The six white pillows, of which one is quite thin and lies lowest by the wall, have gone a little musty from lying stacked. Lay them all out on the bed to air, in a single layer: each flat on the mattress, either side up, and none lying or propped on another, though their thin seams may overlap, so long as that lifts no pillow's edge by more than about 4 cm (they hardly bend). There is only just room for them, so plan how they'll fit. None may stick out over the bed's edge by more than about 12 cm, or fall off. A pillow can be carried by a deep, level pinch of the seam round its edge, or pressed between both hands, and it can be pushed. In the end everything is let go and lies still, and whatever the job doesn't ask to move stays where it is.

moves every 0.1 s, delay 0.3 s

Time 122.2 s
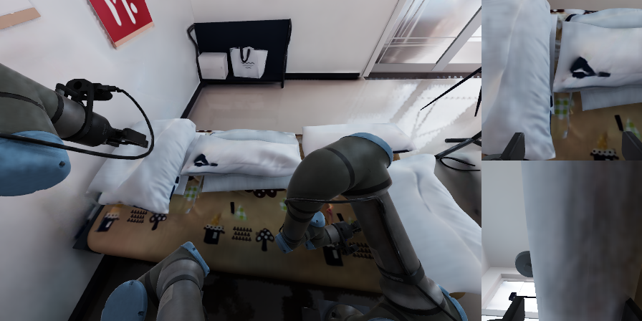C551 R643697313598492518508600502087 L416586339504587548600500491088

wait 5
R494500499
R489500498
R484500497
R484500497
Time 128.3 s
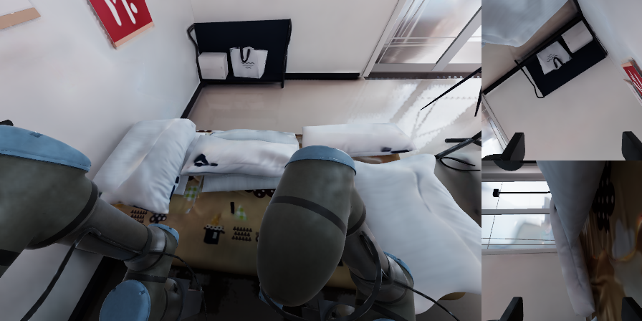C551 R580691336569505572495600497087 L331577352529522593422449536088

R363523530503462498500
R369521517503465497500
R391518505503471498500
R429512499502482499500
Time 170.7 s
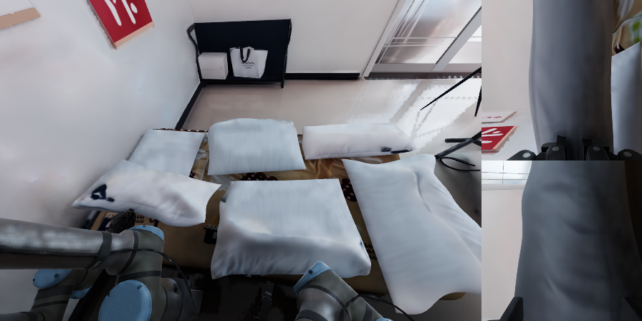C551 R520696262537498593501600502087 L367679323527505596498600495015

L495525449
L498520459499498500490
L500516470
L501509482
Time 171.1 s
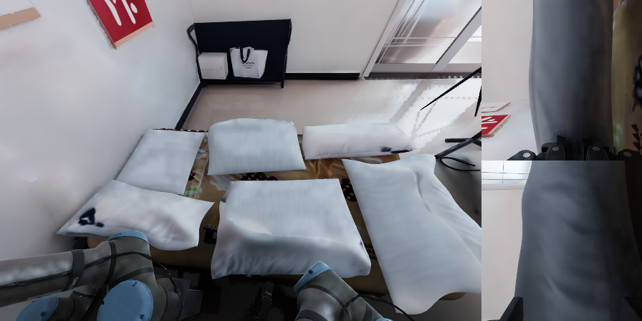C551 R520696262537498593501600502087 L362689304523507597498600493015

L501504492
L500501498
hold
hold
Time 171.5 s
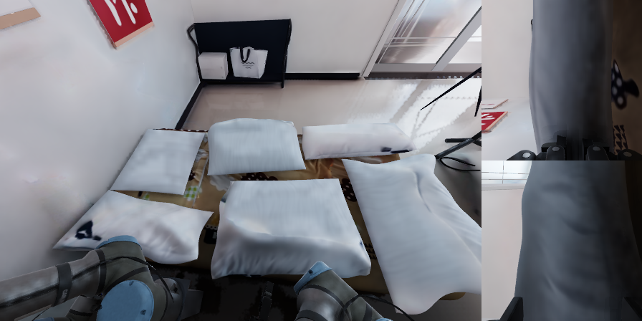C551 R520696262537498593501600502087 L362694293522508597498600492015

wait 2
L501506501498500501490
L502512501496500501490
L503516501494500501490
L503516501495500501490
L503516501495500501490
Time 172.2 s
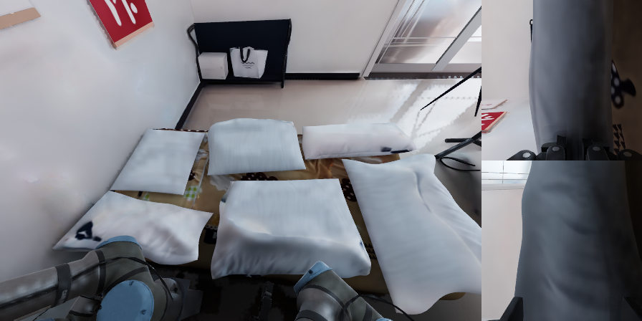C551 R520696262537498593501600502087 L362695293522510597497600491015

L503517502495500501490
L503514501495500500490
L498510504496500500490
L494508506497500500490
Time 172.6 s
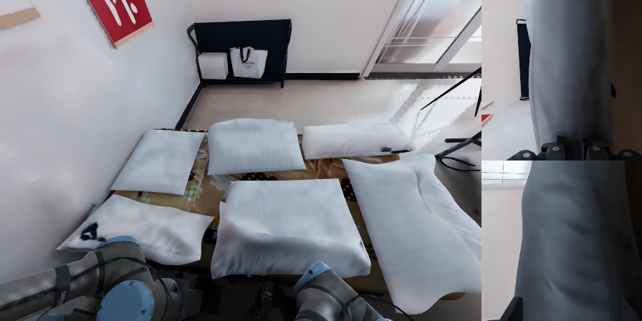C551 R520696262537498593501600502087 L362701293521517596495599484015

L494506505492500502530
L497505501488500503530
L500502499484500504540
L500503500484500503540
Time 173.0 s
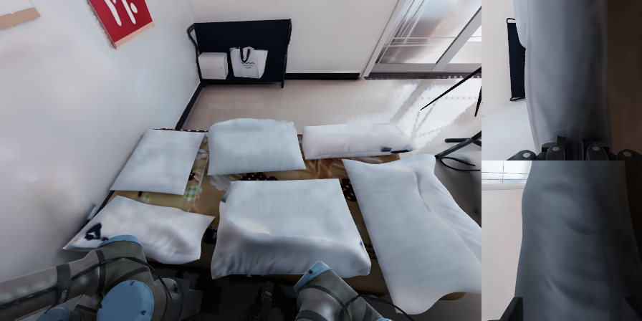C551 R520696262537498593500600502087 L361706295521523595495597478015

L500503500483500503540
L500504500484500503539
L499502495489500503527
L499501492494500502515
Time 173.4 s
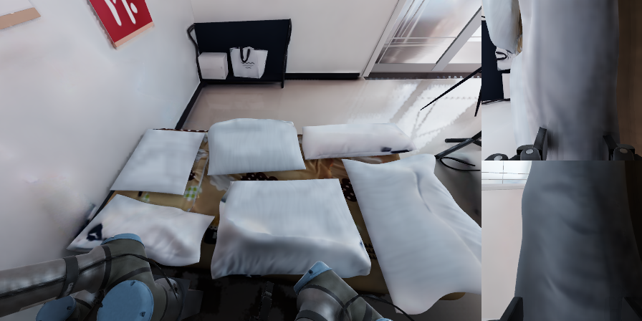C551 R520696262537498593500600502087 L361707295520540589491591461055

L497499487
L497498486
L496497484
L497497485
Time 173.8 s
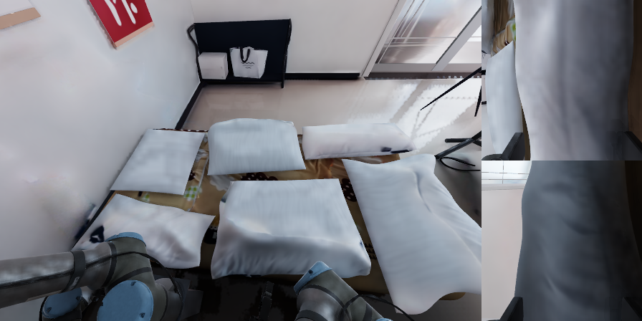C551 R520696262537498593500600502087 L361707293518552583488585449088

L497498490
L498494492
L498489494501500500500
L498485492
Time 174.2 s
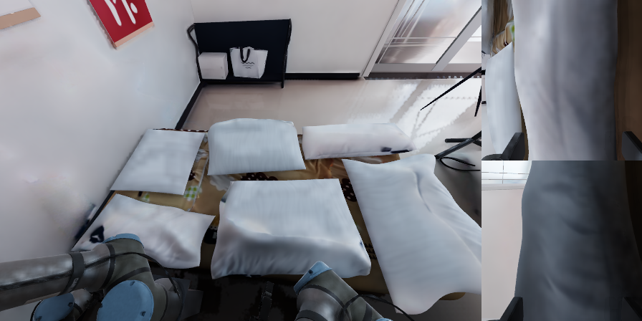C551 R520696262537498593500600502087 L360706288518552583488585449088

L497485492501500500500
L498486492501500500500
L498486492
L498485492501500500500
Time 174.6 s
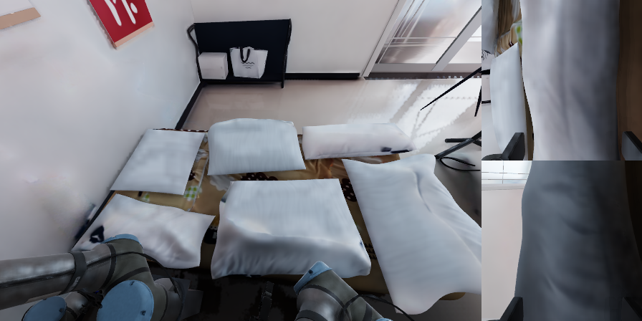C551 R520696262537498593500600502087 L359702286519551584489586450088

L498490494
L499496497
hold
hold
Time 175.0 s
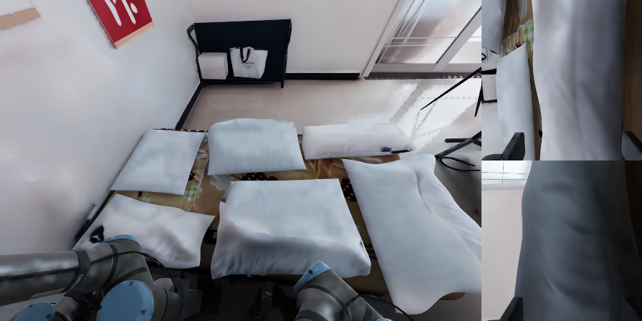C551 R520696262537498593500600502087 L359697284519550585489587452088

hold
hold
hold
hold
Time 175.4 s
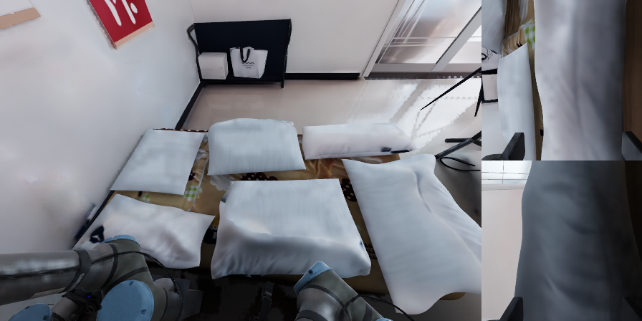C551 R520696262537498593500600502087 L359697283519550585489587452088

hold
hold
hold
hold
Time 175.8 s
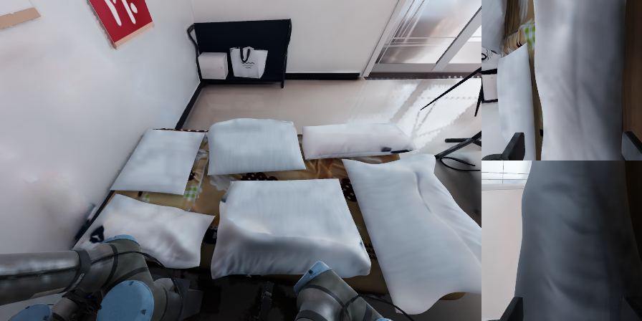C551 R520696262537498593500600502087 L359697283519550585489587451088

hold
hold
hold
hold
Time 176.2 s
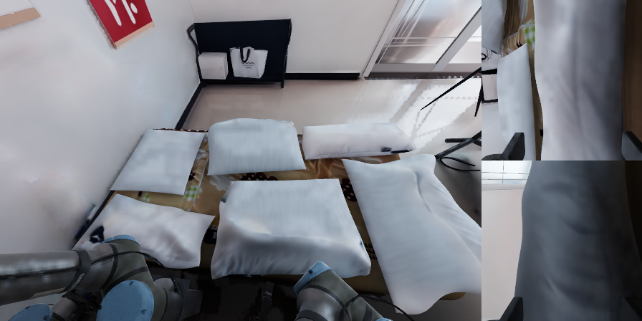C551 R520696262537498593500600502087 L359697283519550585489587451088

done
